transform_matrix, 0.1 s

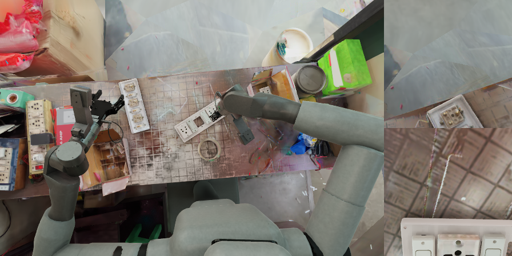R 399 -49 52, 2 9 -100, -50 86 7, 11. L 467 330 195, 78 -23 -58, -28 -96 0, 70. Camera 266 72 927, 10 -2 -100, -7 -100 1
right matrix: -0.865 -0.501 0.022 0.399 -0.497 0.863 0.091 -0.049 -0.065 0.068 -0.996 0.052; gripper: 0.011
left matrix: 0.555 -0.282 0.782 0.467 -0.165 -0.959 -0.229 0.330 0.815 -0.002 -0.579 0.195; gripper: 0.070

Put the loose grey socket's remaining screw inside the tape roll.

right matrix: -0.865 -0.502 0.013 0.394 -0.499 0.862 0.091 -0.049 -0.057 0.072 -0.996 0.034; gripper: 0.010
